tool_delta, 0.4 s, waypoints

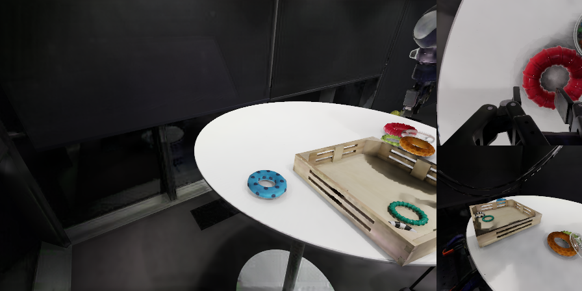R 678 284 714, 0 100 0, -86 0 -50, 42. Camera 360, -2 48 88, 100 4 0

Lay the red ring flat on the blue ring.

R500503560500500500501
